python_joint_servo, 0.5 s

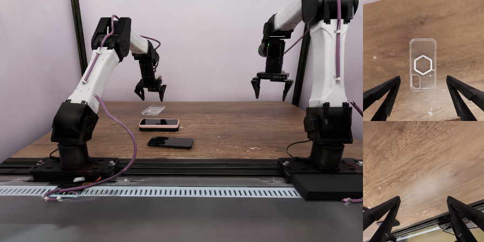R joints 3 106 88 -72 0 34, 341 -289 124, -1 0 -100, -53 -85 1, 88. L joints -12 139 121 -50 0 -1, 550 189 70, 38 -6 -92, -20 -98 -2, 87. Camera -477 36 303, 95 1 -32, 1 -100 0
right.servo_j([0.044, 1.851, 1.527, -1.260, 0.000, 0.599])
right.gripper.move(0.088)
left.servo_j([-0.210, 2.422, 2.118, -0.873, -0.001, -0.012])
left.gripper.move(0.087)

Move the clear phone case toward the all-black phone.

left.servo_j([-0.205, 2.635, 2.403, -0.949, 0.001, 0.001])
left.gripper.move(0.088)
